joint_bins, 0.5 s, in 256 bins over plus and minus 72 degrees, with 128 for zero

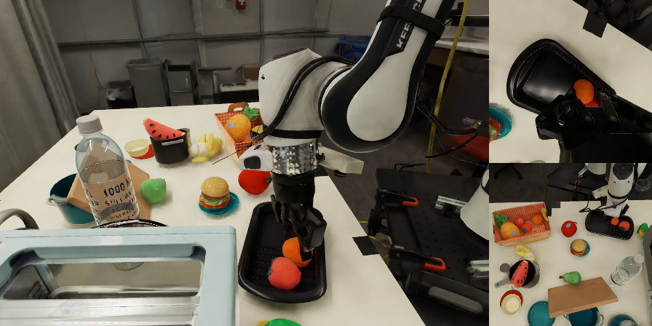R joints -1 15 20 -144 10 153 -29, 403 175 33, -14 13 -98, -63 75 19, 42. Camera 398 568 439, 23 -84 -50, -97 -25 -2

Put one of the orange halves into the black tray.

129 128 127 128 128 129 129 6
